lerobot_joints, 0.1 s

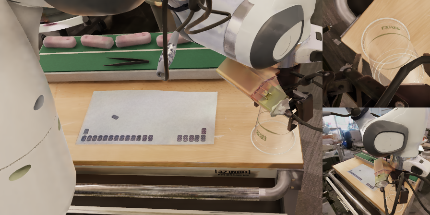R joints -9 10 -20 -137 8 147 10, 435 -242 66, 0 0 -100, 70 71 0, 86. Camera -120 -195 697, 66 22 -72, 15 -98 -16
{"j1.pos": -8.7, "j2.pos": 10.4, "j3.pos": -20.1, "j4.pos": -137.1, "j5.pos": 8.3, "j6.pos": 146.6, "j7.pos": 10.1, "grip.pos": 100}

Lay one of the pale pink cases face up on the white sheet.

{"j1.pos": -8.7, "j2.pos": 9.6, "j3.pos": -20.1, "j4.pos": -137.1, "j5.pos": 7.7, "j6.pos": 145.8, "j7.pos": 10.6, "grip.pos": 100}
